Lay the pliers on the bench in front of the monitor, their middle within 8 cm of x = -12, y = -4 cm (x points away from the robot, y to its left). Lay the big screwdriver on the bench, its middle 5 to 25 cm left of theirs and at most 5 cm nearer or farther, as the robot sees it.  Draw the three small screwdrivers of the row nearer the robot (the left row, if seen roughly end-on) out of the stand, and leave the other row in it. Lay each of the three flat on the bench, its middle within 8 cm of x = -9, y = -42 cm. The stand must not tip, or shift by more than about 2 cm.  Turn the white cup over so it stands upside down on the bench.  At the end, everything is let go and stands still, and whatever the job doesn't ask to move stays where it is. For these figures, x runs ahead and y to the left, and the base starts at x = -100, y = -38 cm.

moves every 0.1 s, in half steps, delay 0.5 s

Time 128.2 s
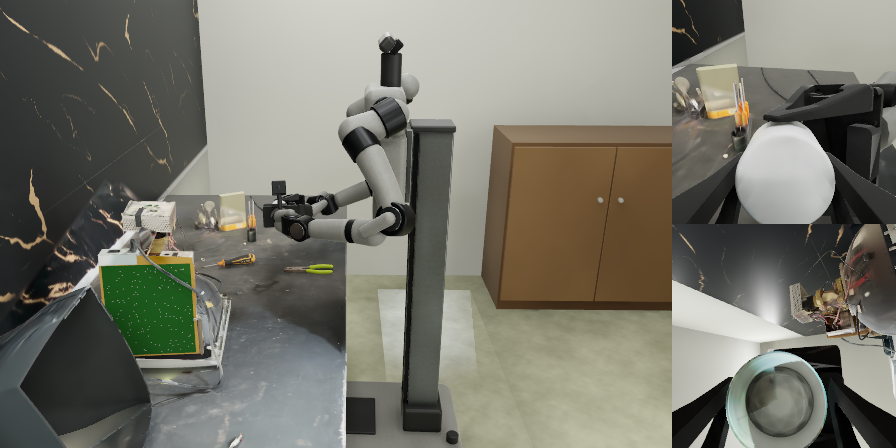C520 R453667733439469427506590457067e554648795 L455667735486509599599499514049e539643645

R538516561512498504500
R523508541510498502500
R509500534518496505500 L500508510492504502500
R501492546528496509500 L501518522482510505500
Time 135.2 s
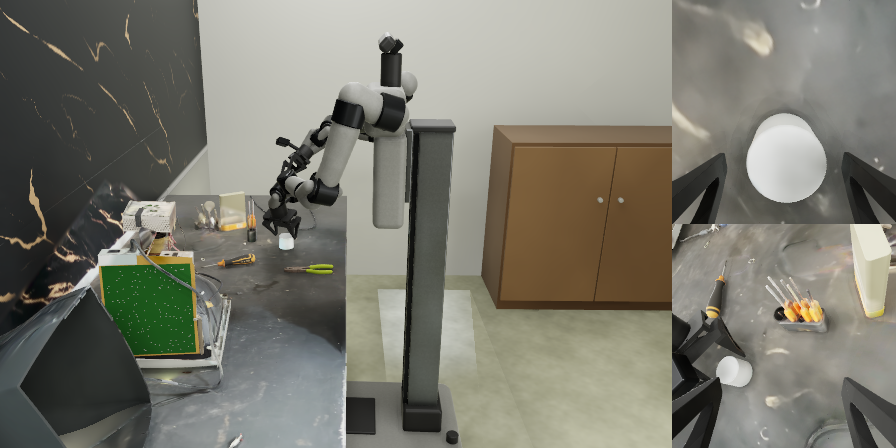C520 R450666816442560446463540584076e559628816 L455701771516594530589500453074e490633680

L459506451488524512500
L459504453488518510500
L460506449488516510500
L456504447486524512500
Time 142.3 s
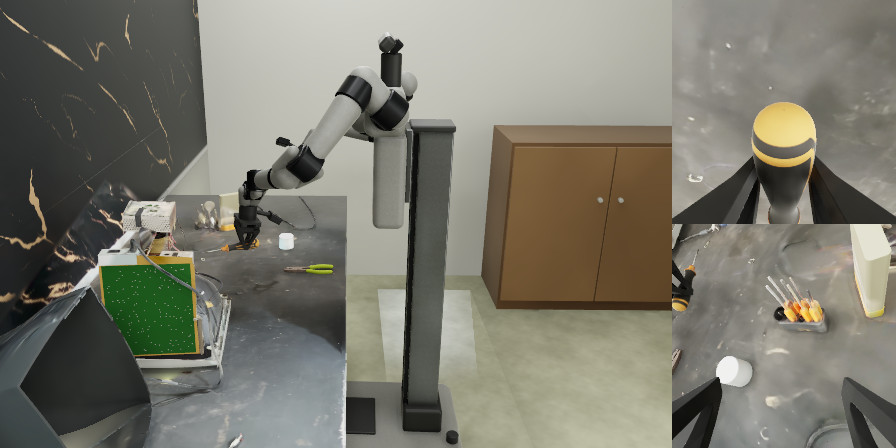C520 R450666816442560446463540584076e559628816 L430697722488599495541500409029e482609657

L522490447498492500490
L528486447500492500490
L538488433500492500490
L524494445498494500490
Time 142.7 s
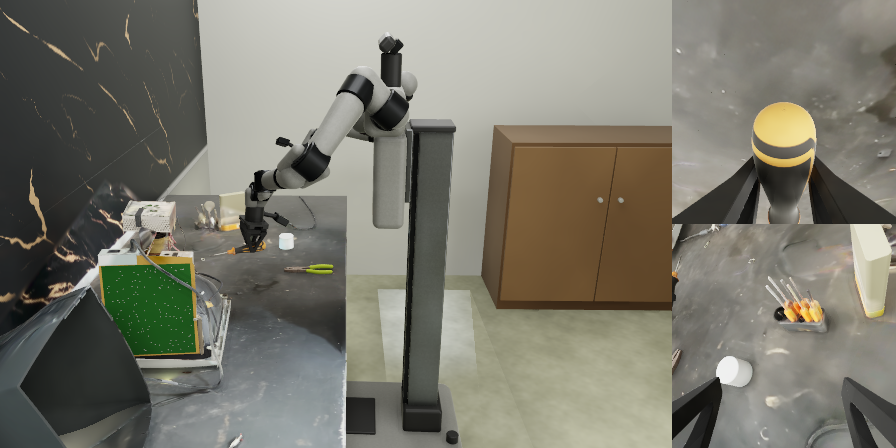C520 R450666816442560445463540584076e559628816 L436695712489599493544499410029e487605647

L524492447498494500490e521462471
L530484447500492502490
L536482431500490500490
L520490445498492500490
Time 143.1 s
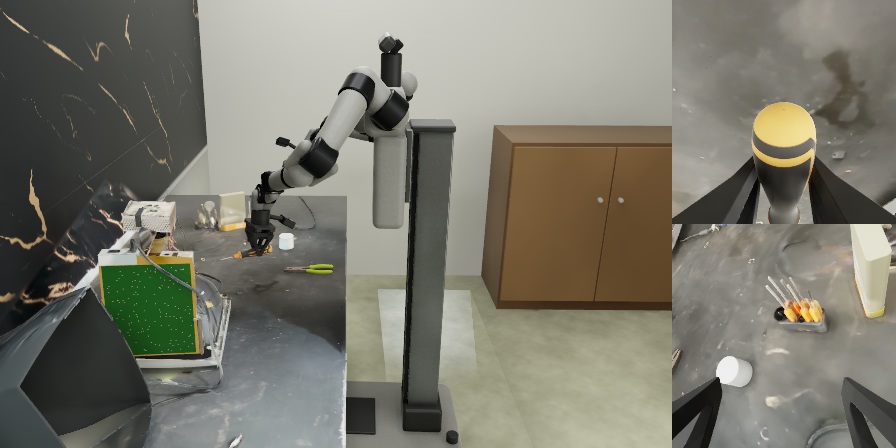C520 R450666816442560445463540584076e559628816 L442694702489599493548499412029e492600639

L522490447498494500490
L528488447500494502490
L534488429500492502490
L520492445498492500490
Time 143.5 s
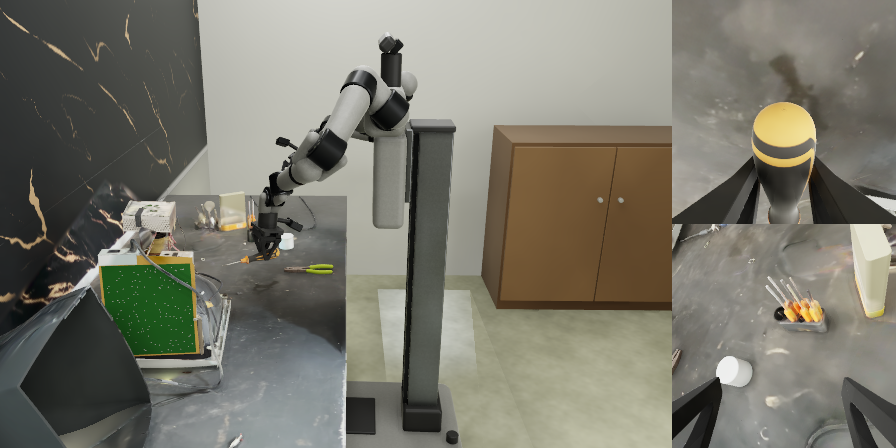C520 R450666816442560446463540584076e559628816 L448693694489599492551499414029e497594634

L514496446498492500490
L514500442500494500490
L520504421498492500490
L518504445498494498490
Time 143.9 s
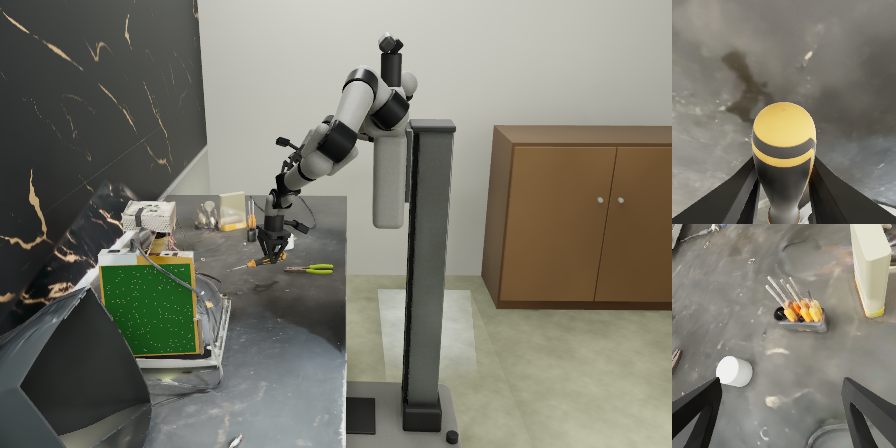C520 R450666816442560446463540584076e559628816 L455691681490599492556499417029e504588628

L512506444498492498490
L512508438500492500490
L516512418498490500490
L512510436498492498490
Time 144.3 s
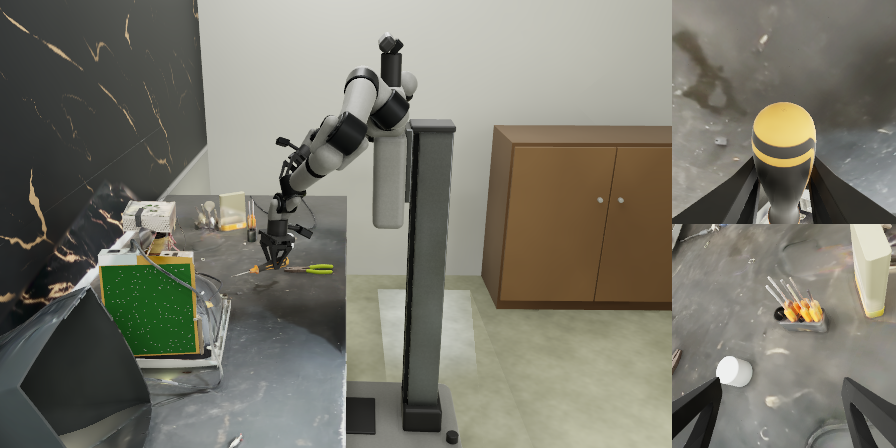C520 R450666816442560446463540584076e559628816 L457691671489599492559500419029e509582625

L512508444500494498490
L510508438502494500490
L512510418498490500490
L510508436496492500490
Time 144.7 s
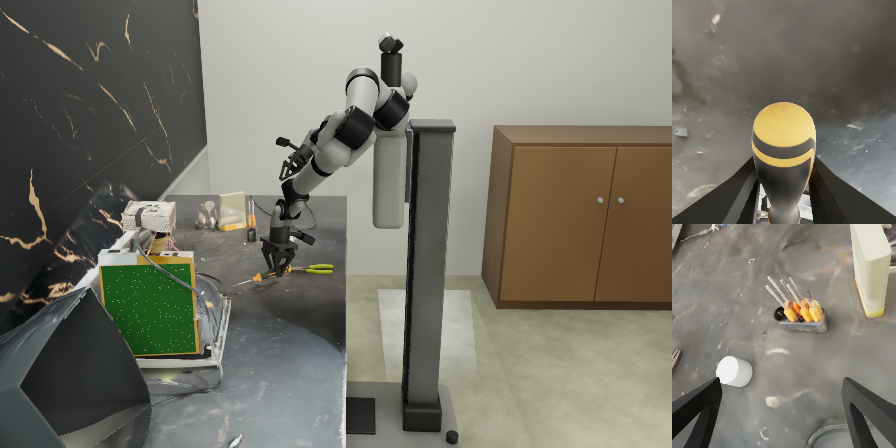C520 R450666816442560446463540584076e559628816 L459692662489599491562500421029e512579624

L510506446500494500490
L510506440502494500490
L513510416498490500490
L512506436496492500490
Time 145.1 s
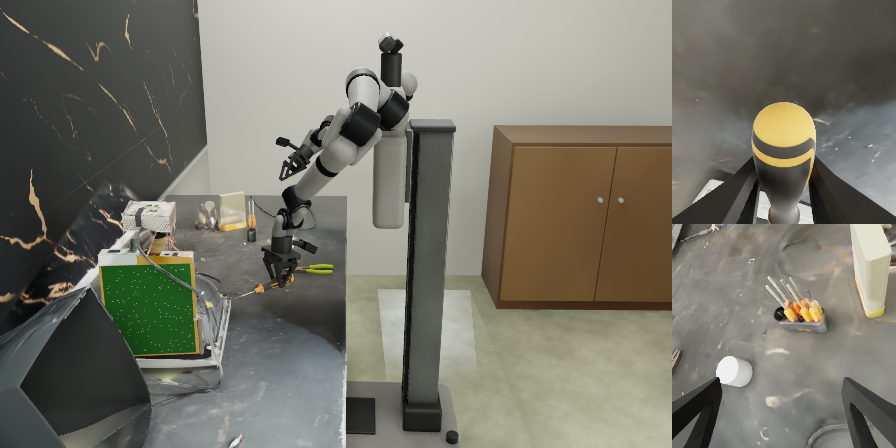C520 R450666816442560446463540584076e559628816 L462695647491599490566499425029e516577622

L512506448500492498490
L508508442502492500490
L512510418498490500490
L514506440498494498490
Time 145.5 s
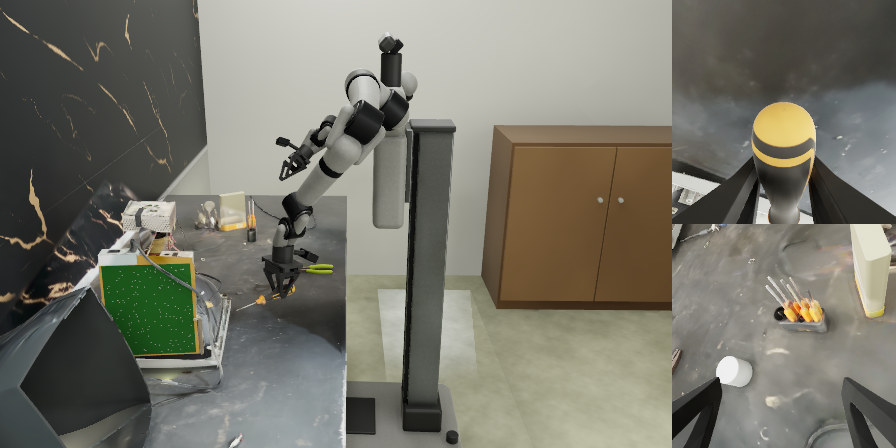C520 R450666816442560446463540584076e559628816 L464697638491599491568500427029e517576622

L513514452500494500490
L507520454
L512524446498494498490
L509516470
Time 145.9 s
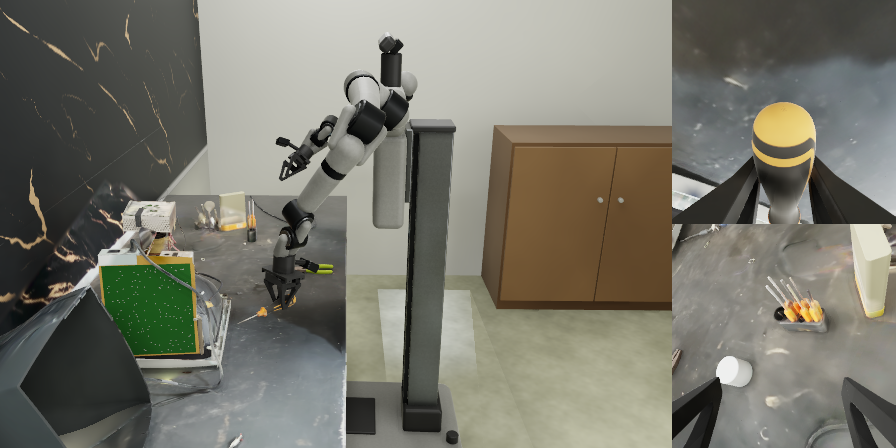C520 R450666816442560446463540584076e559628816 L466699624491599489572499431029e518576621

L502518488
L500522490
L502524490
L504518492
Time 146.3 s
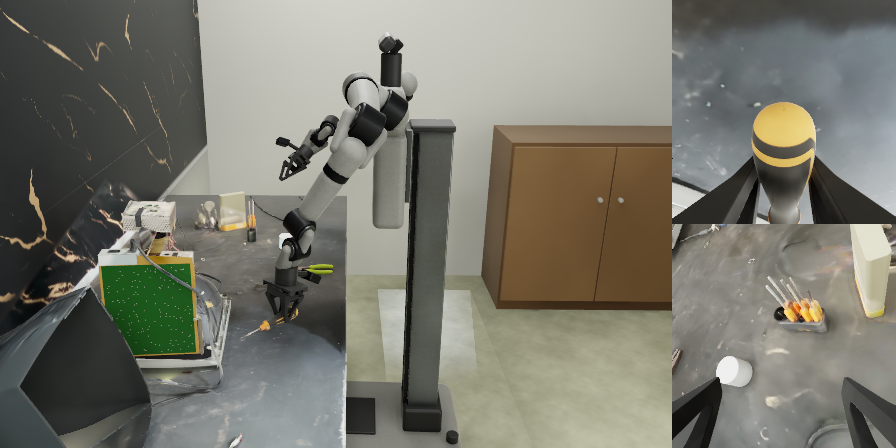C520 R450666816442560446463540584076e559628816 L469702615492599489575498433029e518578621

L500514494
L500512492
L502512492
L502512494
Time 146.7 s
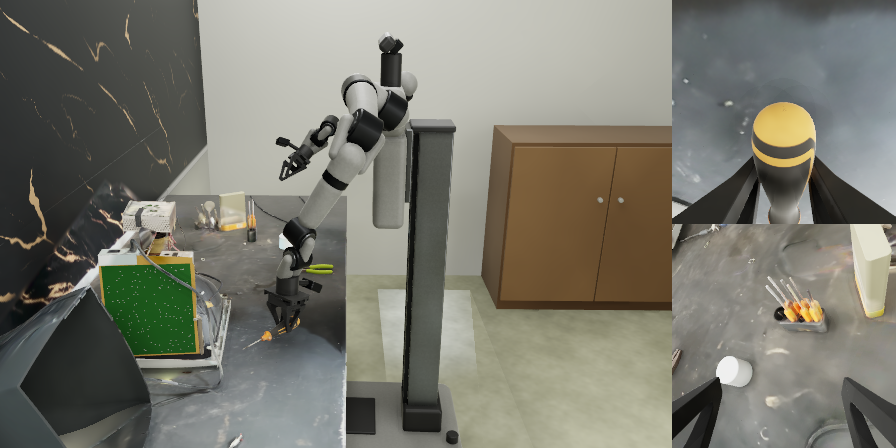C520 R450666816442560446463540584076e559628816 L470706611493599489575498434029e517581621

L498510494
L498504496
hold
hold
